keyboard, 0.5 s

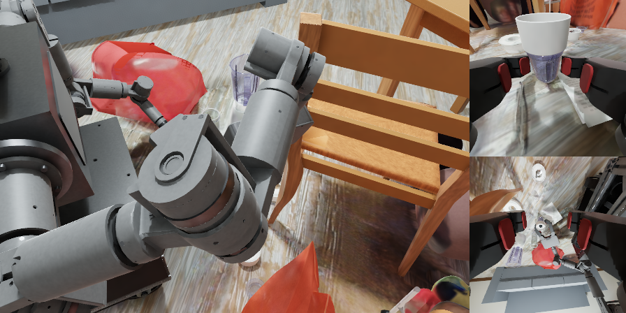R 10 729 579, -24 92 31, -90 -9 -43, 106. L -93 1121 855, 68 45 -58, -68 6 -73, 53. Camera 1179, 0 76 65, 100 0 0

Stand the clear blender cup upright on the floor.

R> x1 L> d1 z52
